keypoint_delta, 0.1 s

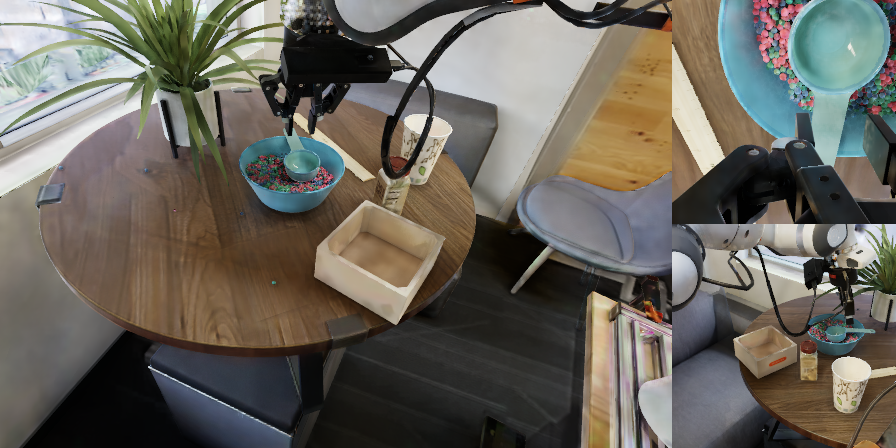R -29 287 559, -7 98 20, -94 0 -33, 34. Camera 399, 7 66 75, 99 -10 0

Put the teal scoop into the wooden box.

R495522505502501500501501502
